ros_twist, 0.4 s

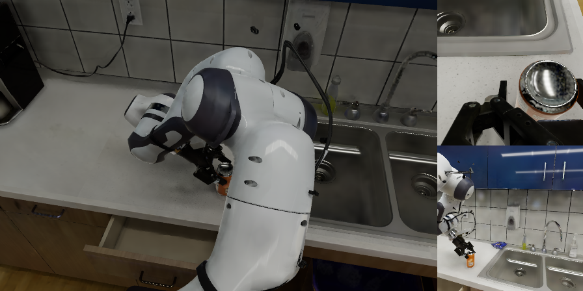R 543 93 266, -2 -76 -65, -100 1 2, 73. Camera -115 8 1115, 67 11 -74, 16 -99 0

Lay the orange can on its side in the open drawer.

twist: {linear: {x: 0.000, y: 0.002, z: 0.001}, angular: {x: 0.00, y: 0.01, z: 0.01}}
gripper: {position: 0.017}
